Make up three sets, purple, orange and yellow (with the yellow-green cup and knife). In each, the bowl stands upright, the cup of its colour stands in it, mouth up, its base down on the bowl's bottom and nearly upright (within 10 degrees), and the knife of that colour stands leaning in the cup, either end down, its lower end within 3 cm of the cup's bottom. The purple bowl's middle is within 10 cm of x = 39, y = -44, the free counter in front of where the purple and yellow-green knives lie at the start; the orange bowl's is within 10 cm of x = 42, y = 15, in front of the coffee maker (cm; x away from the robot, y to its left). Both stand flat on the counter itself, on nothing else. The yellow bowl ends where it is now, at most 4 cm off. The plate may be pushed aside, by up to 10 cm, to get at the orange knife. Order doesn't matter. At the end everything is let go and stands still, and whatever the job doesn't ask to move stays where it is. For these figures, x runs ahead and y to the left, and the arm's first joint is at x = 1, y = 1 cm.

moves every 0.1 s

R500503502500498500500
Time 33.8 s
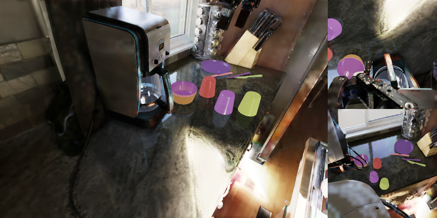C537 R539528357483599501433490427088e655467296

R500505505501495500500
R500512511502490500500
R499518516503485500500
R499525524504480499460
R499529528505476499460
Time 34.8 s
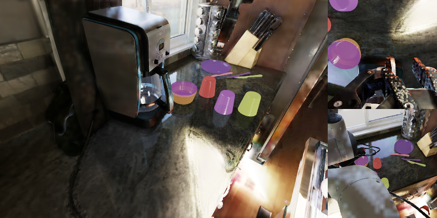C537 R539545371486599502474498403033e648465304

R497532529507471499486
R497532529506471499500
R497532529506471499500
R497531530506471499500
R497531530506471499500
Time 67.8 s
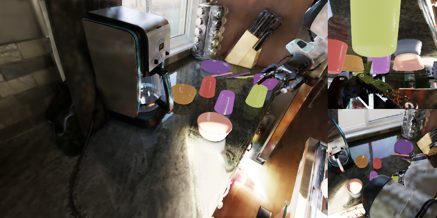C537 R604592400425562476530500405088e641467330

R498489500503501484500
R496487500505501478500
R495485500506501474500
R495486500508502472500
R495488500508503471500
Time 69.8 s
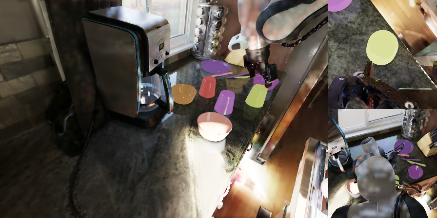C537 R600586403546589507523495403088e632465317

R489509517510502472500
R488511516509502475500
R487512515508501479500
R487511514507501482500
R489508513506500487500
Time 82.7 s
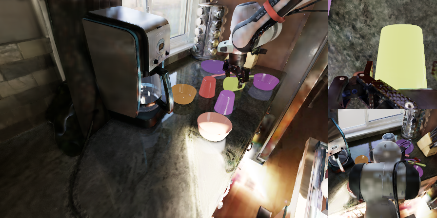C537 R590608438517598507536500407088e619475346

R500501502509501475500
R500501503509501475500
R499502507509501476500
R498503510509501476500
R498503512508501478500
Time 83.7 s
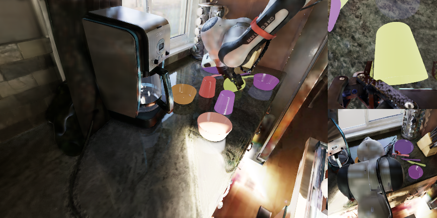C537 R590607436554581521536500407088e607479345

R499502511501500497500
R497503509501500497500
R497503507501500497460
R497504505500500498460
R498503503500500499460
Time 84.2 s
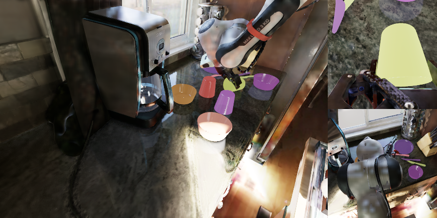C537 R589607438557580522536500407074e605480346

R499501501500500500460
R501501500500500500460
R501501499500500500460
R501501498500500500460
R501501498
R501501498
R501501498
R501501498
R501499498499500501490
R501496498
R501491498497500504490
R501485498495499507490
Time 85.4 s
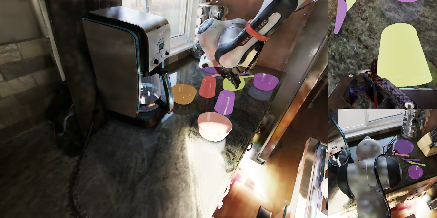C537 R589607439557579522536500407073e605481347

R500479498492499510490
R499473497490498513490
R498471498490497514490
R497471497490496515490
R496478496492496512490
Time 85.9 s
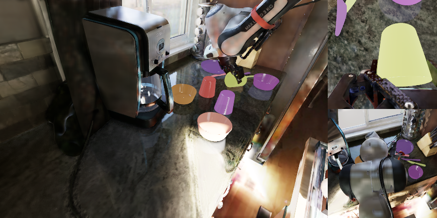C537 R590601440549586514536495407073e610478345

R495485495495497509490
R494491494497497506490
R494495493497498505490
R495496493497498505490
R496496494497498505490
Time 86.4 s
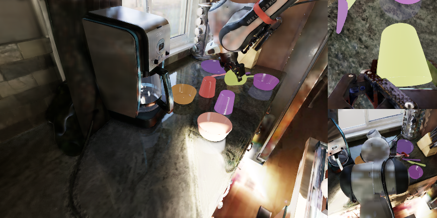C537 R590599439546588512538494408073e612476344

R498495496498498504490
R499495497499499503490
R499497498
R499499499
hold
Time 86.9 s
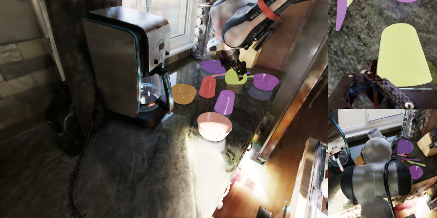C537 R589597438543590512539493408073e614475343

R499502501
R499502501
R499502502
R499501502
R500501502
R500501502
R500501502
R500501502
R499498500500500501490
R498495499499500501490
R496487494497499503490
R494478489496498505490
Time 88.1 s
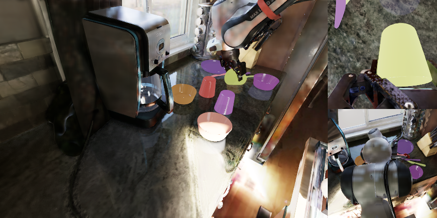C537 R588597437541591511539493408073e615475342

R491468483494498508490
R490459477493498509490
R488457470491498510490
R486459466490497511490
R481465463490497511490
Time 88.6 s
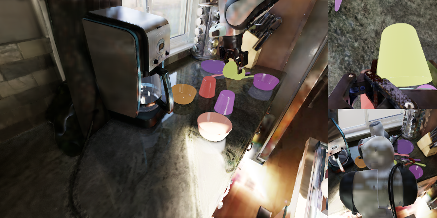C537 R581585431528596503542491410073e620471337

R478470463490496511490
R474476464489496512490
R471480466489496512490
R468483470489496513490
R466484474489496513490
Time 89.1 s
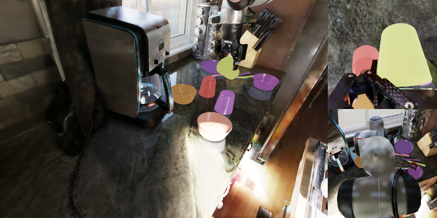C537 R569578421510599493548489413073e623469332

R463485478489496513490
R460486482489495513490
R457488487489495514490
R455491491488495515490
R455497495488495515490
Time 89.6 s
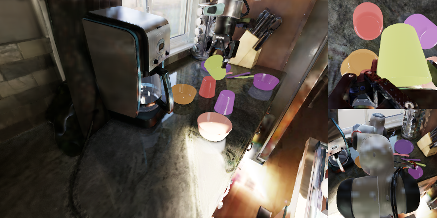C537 R553574414490598481554489416073e622469333

R454501498488495515490
R454507501488494516490
R454510502487494516490
R455514503487494517490
R456518504487494518490
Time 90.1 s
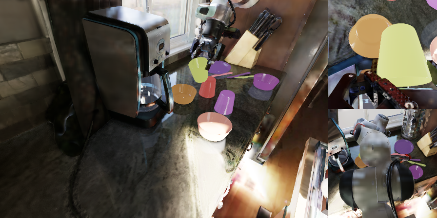C537 R536577414469589467559491420073e616474341

R461523504488494518490
R465527504489494517490
R473533503490494516490
R480533502491494514490
R486526500493495510490
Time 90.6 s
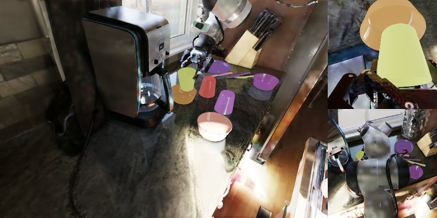C537 R526588416453577457564496423073e610481351

R491521499494496508490
R493516498495496507490
R494513497496496506490
R495510496496496505490
R495509496497497504490
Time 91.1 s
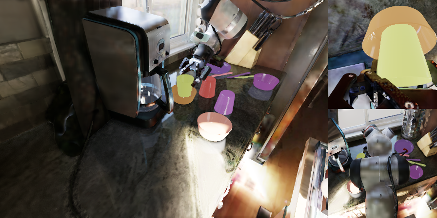C537 R525595416449573454565498424073e609485356

R495508496497497503490
R496508496497497503490
R496508497497497503490
R496507497498497502490
R496507497498498502490
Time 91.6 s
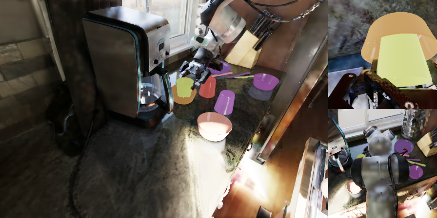C537 R525599416448571453565498424073e608487358

R496504497498498501490
R496502497498498501490
R496501498
R496500498
R496500498
R496500497
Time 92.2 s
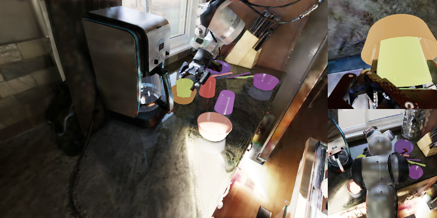C537 R525600416448571453566498424073e608488359

R497500497499498501515
R498500498499498501515
R499499499499499501515
R500499499499499500509
hold
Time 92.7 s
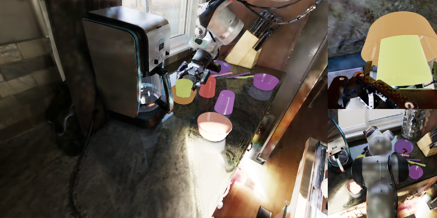C537 R524600415448570451567498426088e608489360

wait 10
R503497501
R505495503
R509488507
R513481510
R517471514
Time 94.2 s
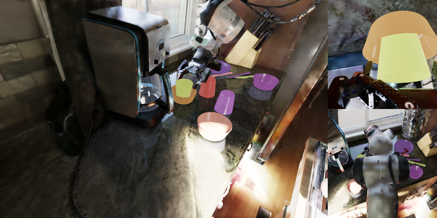C537 R525598417448569450568498426088e608489360

R519464515
R520459513
R520457511
R522463508500503499500
R525470506500504499500
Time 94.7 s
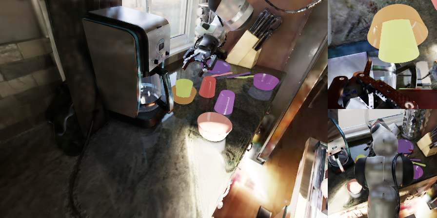C537 R531586422447569451567499426088e612486359

R532482504500506499500
R539492503500508499500
R544501501499510500500
R546505501499511501500
R545507502500512503500
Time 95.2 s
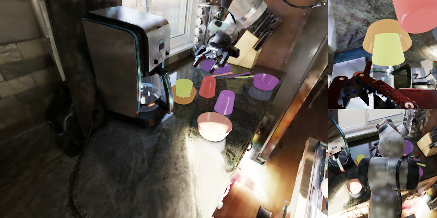C537 R544585426444569454561497421088e617483357

R543507504501514504500
R541508506502516505500
R537508506502516505500
R528504503502513504500
R523503503502512504500
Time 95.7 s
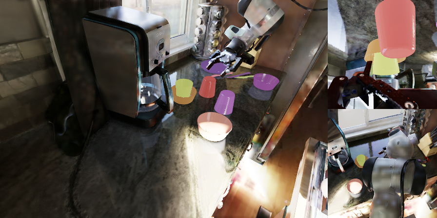C537 R558589430434565462548497412088e623481357

R519502503502511504500
R517502503502510503500
R516502503502509503500
R511500502502507502500
R509499502502507502500
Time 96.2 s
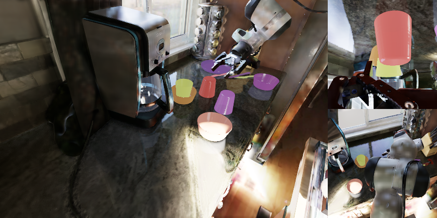C537 R564591432430563467541497409088e625480357

R508499502502507502500
R509500502502507502500
R511501502502507502500
R512501503502507502500
R510501502503506502500
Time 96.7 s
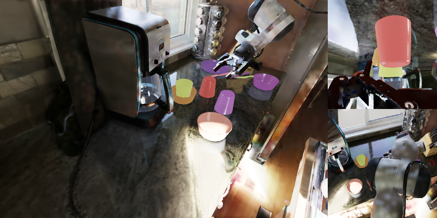C537 R566592433427561469537497407088e626480357

R507500502503505501500
R504499501503504501500
R502498500503503501500
R502498500503503500500
R502498500503503500500
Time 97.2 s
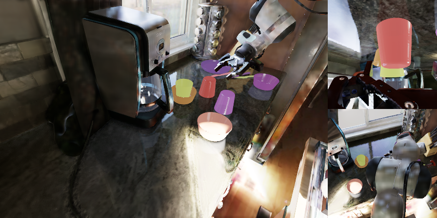C537 R567593433426561471535498406088e626480357

R502498499502503500500
R502497498
R501497498
R500498499
hold
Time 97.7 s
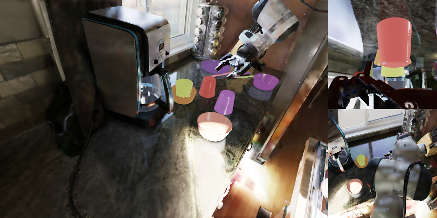C537 R568592433425561474533500405088e627479355

hold
hold
R499502501
hold
hold
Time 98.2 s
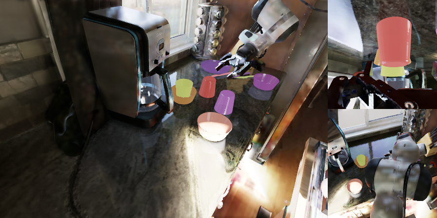C537 R568592433425561474533500405088e626479355

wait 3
R497505501
R494508500
R488515498
R482522496
R476528493
R471532491
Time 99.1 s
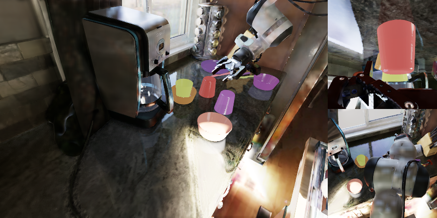C537 R562597431425561474532499405088e624480357

R471530491
R473526491
R479519494
R485513496
R491506499
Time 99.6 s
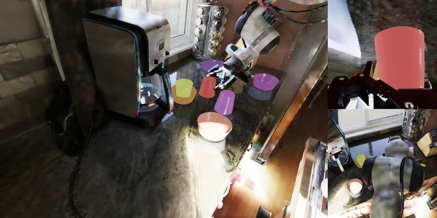C537 R554606428426561474532499405088e620483360

R495502501
R497500502
R497500502
R497500502
R498500501
R498500502500499501460
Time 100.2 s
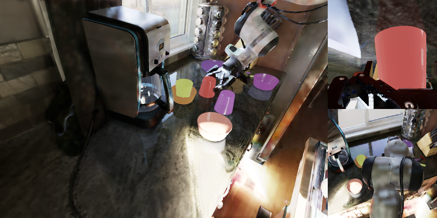C537 R553606428426561474533499406087e620484360

R500500502500500501460
R501500502500500501460
R501500502500500501460
R500500502500500500460
R500500501500500500460
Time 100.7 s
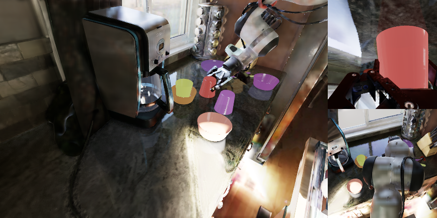C537 R553606428425561474533500405068e620484360

R499500500500499500460
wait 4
R501498498
R501496498500500498490
R503491499501500495490
R505487499502500491490
R509483500505500484490
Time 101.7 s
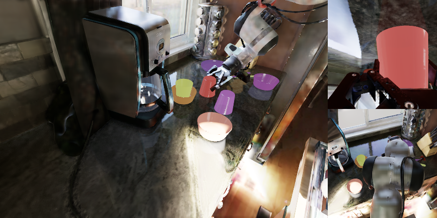C537 R554606429427564474534500406068e620483359

R511479499506501479490
R512478497507501475490
R514480495508502473490
R516484493509503472490
R519488493509503472490
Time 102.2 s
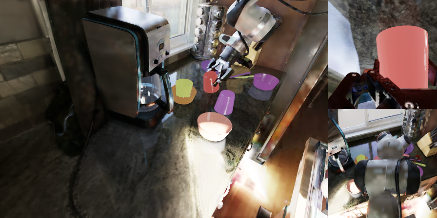C537 R557602432451585481535499406068e618478351

R520491493509503473490
R521493494509504473490
R521494495510504474490
R520495495510504474490
R519495495510504474490
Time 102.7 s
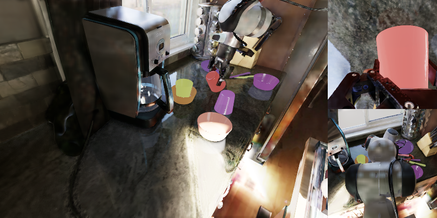C537 R563602432483598491535497406068e616476345

R518494496510504475490
R518494497511503475490
R517494499511503475490
R518494499511503475490
R518496499510504474490
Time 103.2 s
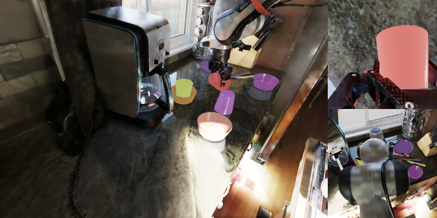C537 R568602431515599504535498406068e612476342

R517498501510504474490
R516499504511504474490
R515502506511503473490
R515503508511503473490
R514506508511503474490
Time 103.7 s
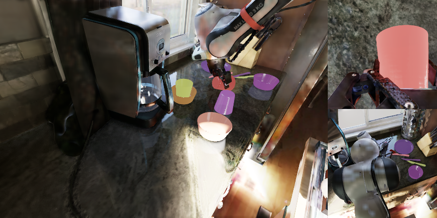C537 R574604431546588514534497406067e604479342

R512506509511503477490
R509504509510502482490
R507502509508502486490
R506500508507502489490
R506499507507502491490
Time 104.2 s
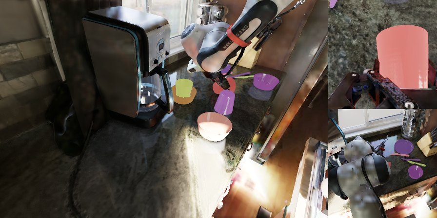C537 R577609432562576519533496406068e595485344

R505497506507502493490
R504498505506502494490
R503500504505502495490
R503499503505502496490
R503498503504502497490
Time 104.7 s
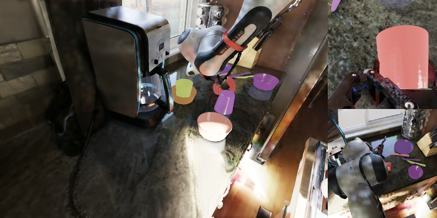C537 R577610432565573520533497406067e593487345

R503498503504502498490
R503498503504502498490
R503498503504502498490
R503498503504502499490
R502498502503501499521
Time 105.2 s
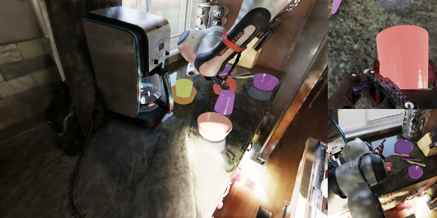C537 R578610433566572521532498405067e592488345

R501498501502501499521
R500498501502500500521
R499498500501500500514
R499497500501500500505
R499497500
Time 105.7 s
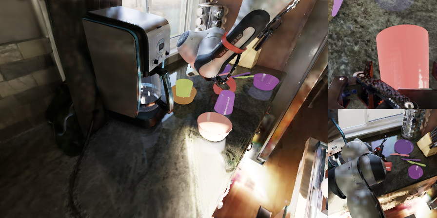C537 R578610433567571522531500405088e592488344

R499498500
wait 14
R500499499499500502500
R501499499498500505500
R501499499496500509500
R502501498494500514500
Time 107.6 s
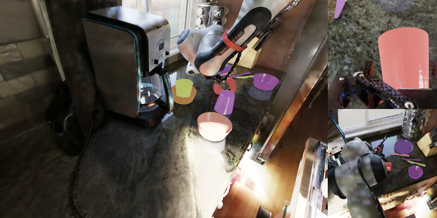C537 R577608434565572522531501405088e593487344

R503504497492499521500
R503505497490499525500
R504504495489499528500
R503502494489498529500
R501502494490498529500
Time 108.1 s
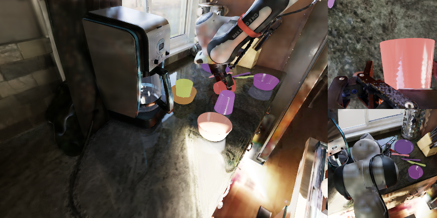C537 R579609435543589513530499405088e604481345

R500501493491498529500
R499501494491498529500
R499501495492498529500
R500501496492498529500
R501500498493498528500
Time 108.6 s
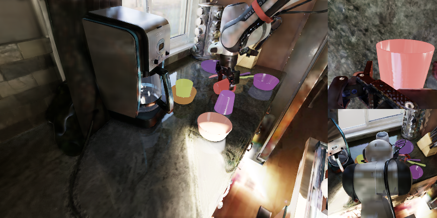C537 R579609433511599500531497405088e614476345

R501500499494499528500
R501499501494499527500
R502499502495499527500
R503499503495499527500
R503499501494499527500
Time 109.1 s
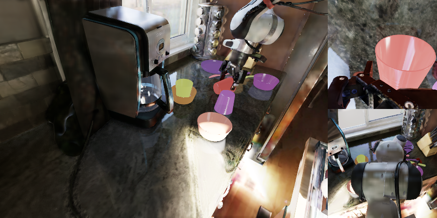C537 R578608433477597490532497405088e621475348

R503499501494499526500
R503499502494499525500
R502500505494500524500
R501502508495500522500
R500504510496500520500
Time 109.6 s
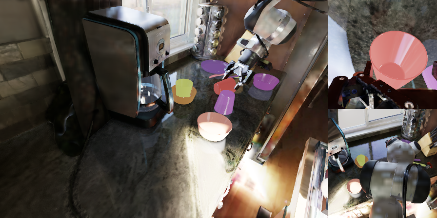C537 R580606431450585481533498406088e626476351

R499507511498500514500
R499508512500500508500
R498507511501500505500
R497505510501500503500
R498505510501501503500
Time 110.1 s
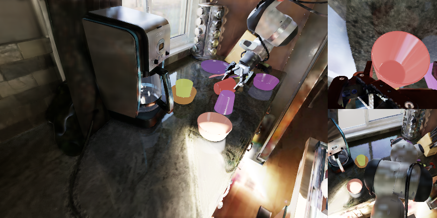C537 R579606431444580479534498406088e627477354

R500505510501501503500
R502506509501501502460
R503505506500500501460
R501503504500500501460
R499501501500500500460
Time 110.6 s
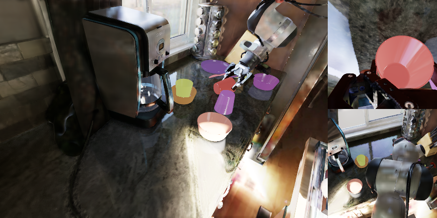C537 R580607434442579480533500406074e627479356

R499501500500500500460
R499501499500500500460
R500501499500500500460
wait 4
R500498499499501499490
R500495499498501498490
R500489499495504496490
R500483498492506493490
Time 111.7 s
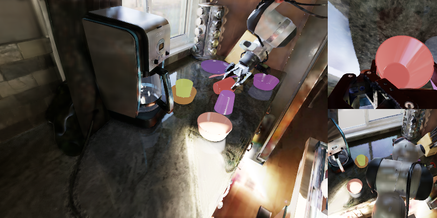C537 R579607434442579479531498405074e627479356

R501477498489509490490
R501472498487510487490
R502471498487510487490
R503471497487510487490
R505478497491508490490
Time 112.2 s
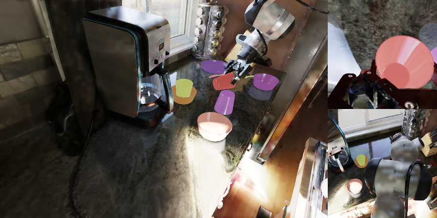C537 R578601434448581473520481404074e627478355

R506484497495505493490
R506489497497503495490
R506491496498502496490
R506491496498501496490
R505491497499501496490
